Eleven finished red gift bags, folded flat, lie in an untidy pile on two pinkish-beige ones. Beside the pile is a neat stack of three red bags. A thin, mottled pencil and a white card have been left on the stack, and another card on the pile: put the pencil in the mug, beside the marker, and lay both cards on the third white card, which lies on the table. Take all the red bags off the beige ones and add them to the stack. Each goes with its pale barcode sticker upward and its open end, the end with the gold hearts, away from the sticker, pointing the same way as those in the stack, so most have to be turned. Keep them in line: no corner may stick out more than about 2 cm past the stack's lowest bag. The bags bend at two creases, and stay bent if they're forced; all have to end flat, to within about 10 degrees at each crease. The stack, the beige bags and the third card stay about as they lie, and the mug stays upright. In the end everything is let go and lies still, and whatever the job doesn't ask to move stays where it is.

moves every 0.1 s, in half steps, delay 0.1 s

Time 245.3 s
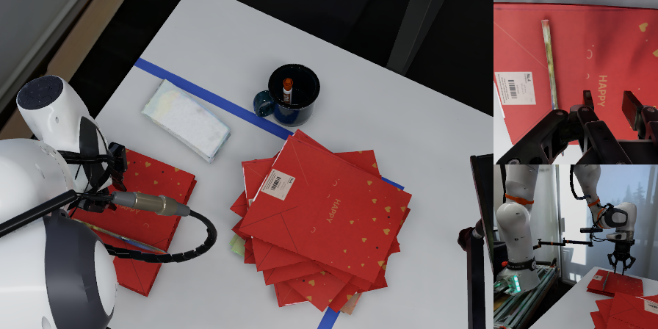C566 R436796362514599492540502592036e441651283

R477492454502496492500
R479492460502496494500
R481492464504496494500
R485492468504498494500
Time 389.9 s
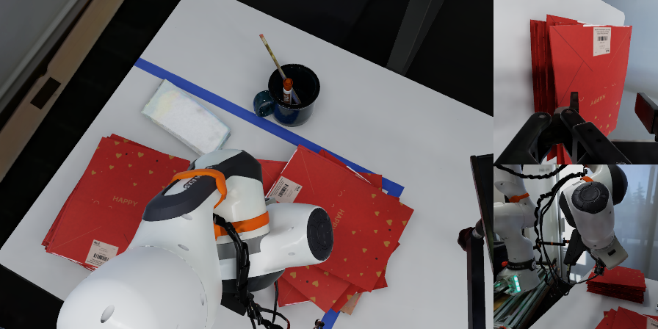C566 R462772337432570521433429521060e458640253

R500506502
R502506502
R504506502
R504506502
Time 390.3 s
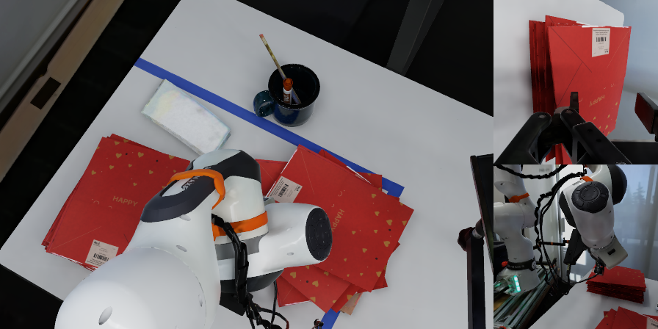C566 R462771337432570521433429521060e458640253

R504506502
R502504502
R500504502
R500504502
R508486508496498486500
R516468514491498470500
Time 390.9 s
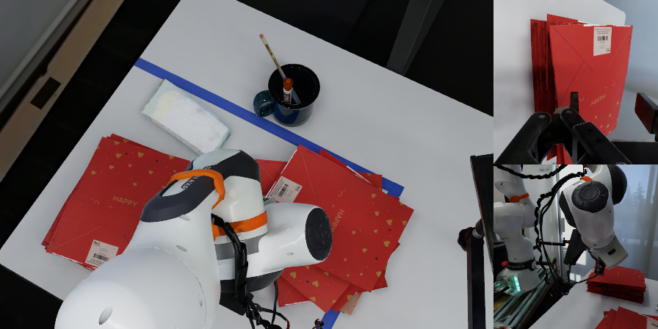C566 R462772337433571521432430521060e457640253

R527462529489496458500
R533456543491496454500
R537472549491498452500
R543492549489498452500
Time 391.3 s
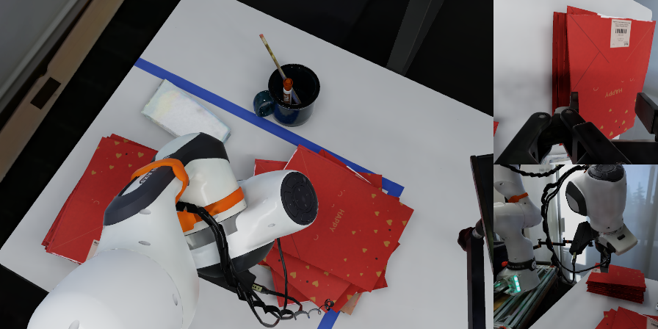C566 R468769341451586514418448523060e454640250

R541518543489498452500
R537534541487498454500
R531552535487498454500
R527564533485498456500
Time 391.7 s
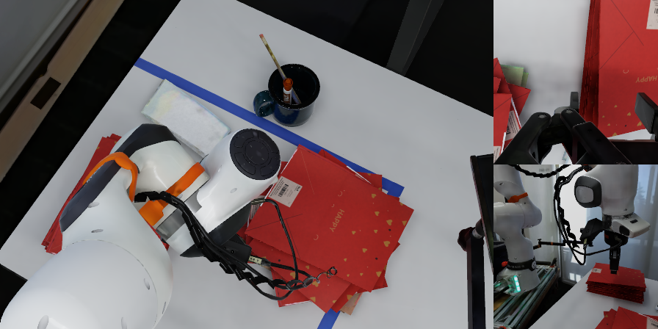C566 R473771346472595510408470525060e452640251

R521572530485498456500
R517574526485498456500
R510572522485498460500
R508566518487498466500
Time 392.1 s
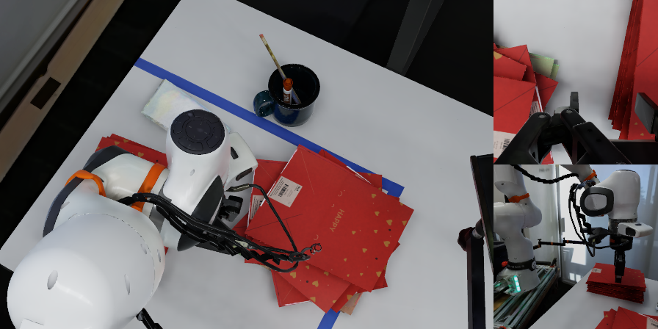C566 R477780349497600503403497524060e454641258

R506556516489500472500
R504540512494502482500
R504532510494502486500
R504528508494500488500
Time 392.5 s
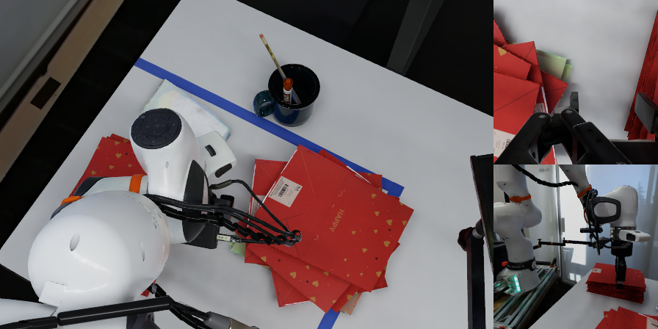C566 R478787350512599499404512523060e457643266

R504526508494500486500
R504526506494500488500
R504526504492502488500
R508526502492502486500
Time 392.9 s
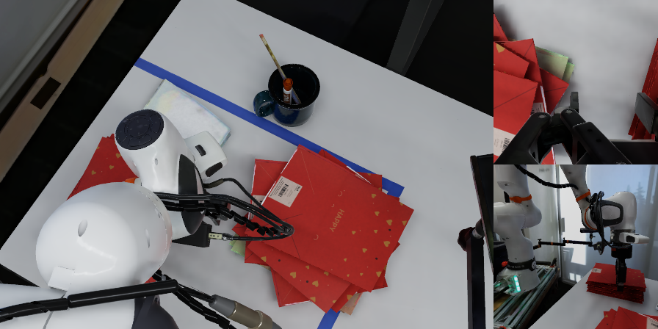C566 R478790351519598498404519522060e458644269

R510524500492502488500
R510518498492502490500
R512512498492502494500
R512506496492502496500
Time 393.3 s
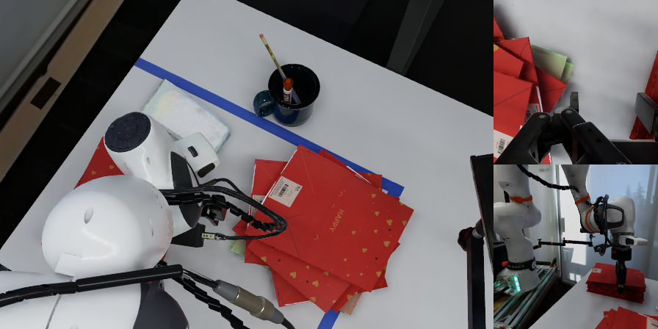C566 R477793351523597498405523522060e459645272

R514504496492502496500
R514502494492502496500
R512504494492502496500
R508504496494502498500
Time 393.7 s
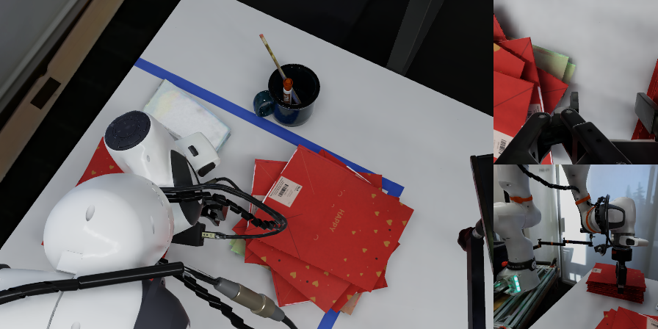C566 R478793351524597496406524522060e459645273

R504504498
hold
hold
hold
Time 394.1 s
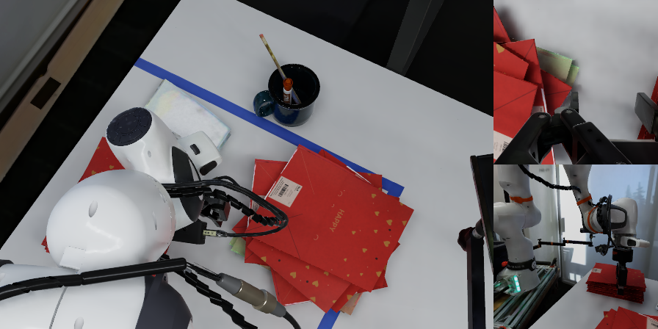C566 R479794351525597494406526522060e459646274

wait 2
R490498502
R480498504
R468496507
R458496509
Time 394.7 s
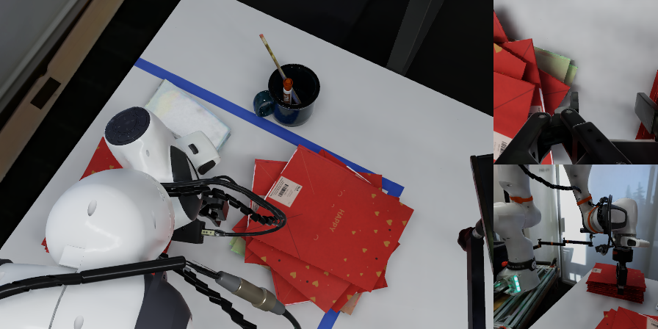C566 R477794351525597494406526522060e459646274

R452472511
R448450511
R462418507
R476390500
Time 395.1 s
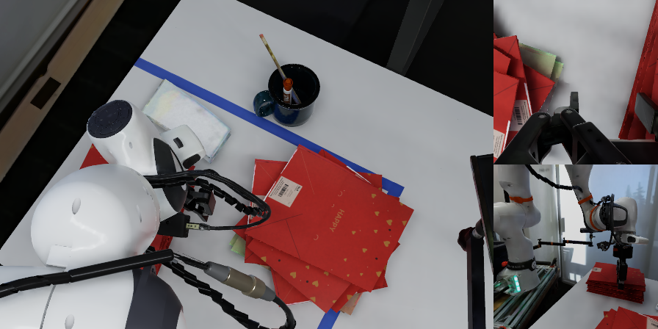C566 R472791353525597494406526523060e457645273

R490406494
R496434488
R496466484
R494488482
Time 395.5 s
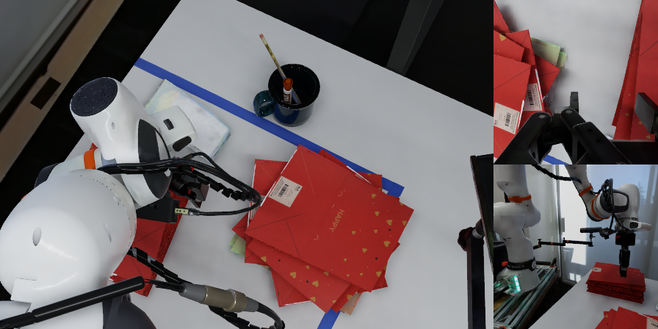C566 R470779355527596494407527524060e454643266

R494496482498496504500
R494496484498496504500
R496494486
R498492492
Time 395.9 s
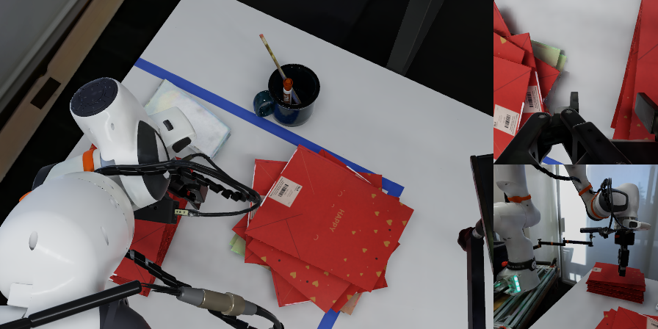C566 R470779354525597493406526523060e453642265

R500492494
R502494498
hold
hold
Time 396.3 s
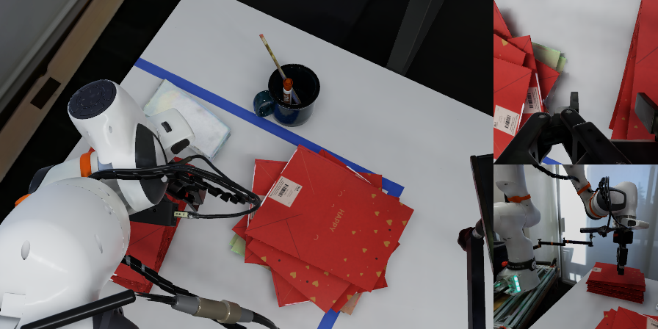C566 R469778353525597494406526522060e452642263

R502502502
R500504504
R500504504
R498504504
R498504504
R498504504
R500504504
R474492513498484504505
R448480521498468506505
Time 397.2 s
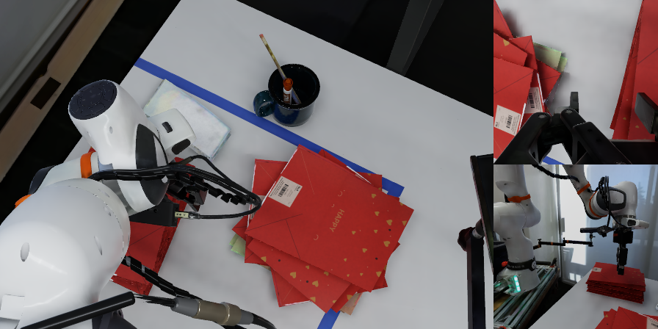C566 R469778353525597494406526522061e452642263

R425478532496456508508
R411476538496450508505
R433480527498464506500
R433486527498464506505
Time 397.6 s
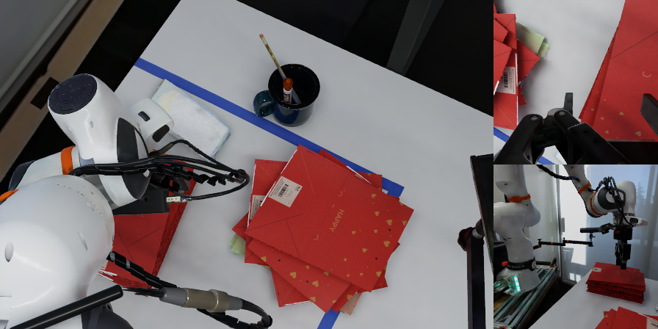C566 R459776356522597497402522502070e451642263

R429492527496460508505
R444494525496468506500
R435500529496466508500
R425506534496460508500
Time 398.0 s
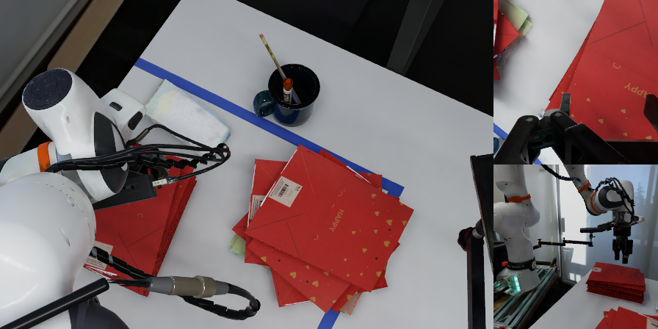C566 R450775359520598500403519484075e449642263

R439508529496468508500
R429512535496466508509
R423516540496460510509
R439514535498468508506
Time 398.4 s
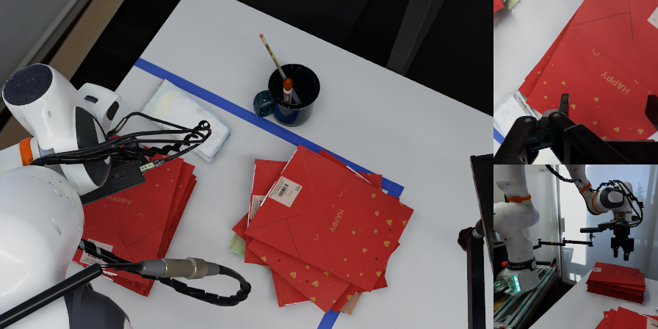C566 R441775362517599501407516466081e449643265

R429520537496466510504
R423524540496460510505
R437520535498468508505
R429526537498466510500
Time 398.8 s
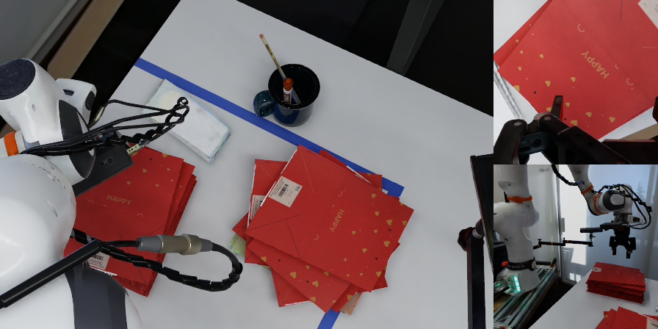C566 R432777365513599501415512449089e449644270

R425532540498460510500
R439528535498468508500
R433538537498466510500
R429546539496460510500
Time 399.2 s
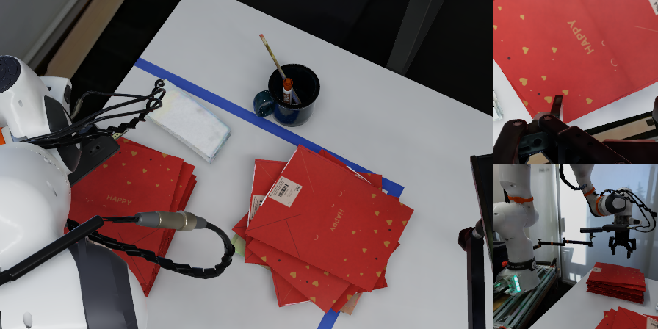C566 R422780368509600501424508435089e449646276

R445540535498468508500
R449548535498468508500
R455552533500468506500
R459552533500466506500
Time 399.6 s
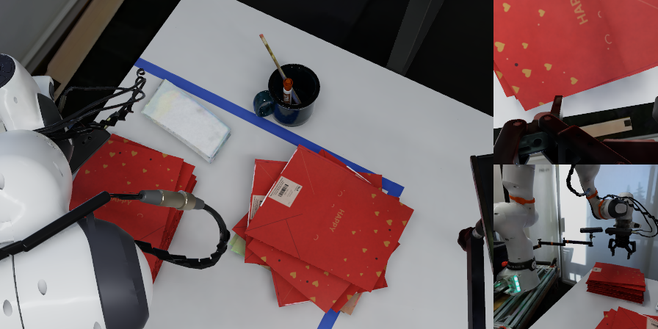C566 R414785370505600500436503423089e449650282

R469542529500476504500
R476540524502478504500
R484538524502480502500
R486536520502480502500
